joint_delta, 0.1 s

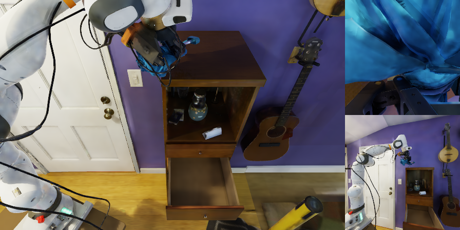R joints -25 4 -26 -67 25 93 -19, 394 483 77, 1 54 -84, -90 37 23, 48. Camera 624 -75 401, -26 64 -72, 92 38 0

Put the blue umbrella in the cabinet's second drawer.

R496450493445469508507460
